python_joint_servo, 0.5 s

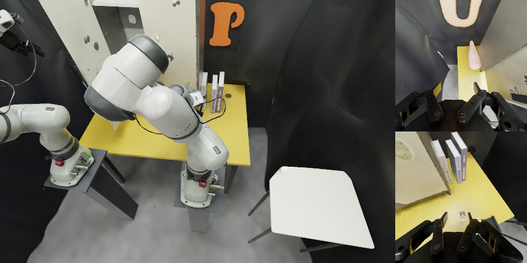R joints -47 -27 99 -166 111 181 -37, 339 -254 285, 46 -16 -87, -34 -94 -1, 58. L joints 11 -51 25 -152 6 128 27, 347 541 585, 48 -2 -88, -1 -100 2, 88. Camera -384 -383 1105, 59 9 -80, 15 -99 0
right.servo_j([-0.818, -0.464, 1.727, -2.893, 1.942, 3.166, -0.648])
right.gripper.move(0.058)
left.servo_j([0.186, -0.893, 0.429, -2.648, 0.107, 2.231, 0.469])
left.gripper.move(0.088)

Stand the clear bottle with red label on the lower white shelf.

right.servo_j([-0.882, -0.450, 1.813, -2.900, 2.015, 3.179, -0.661])
right.gripper.move(0.057)
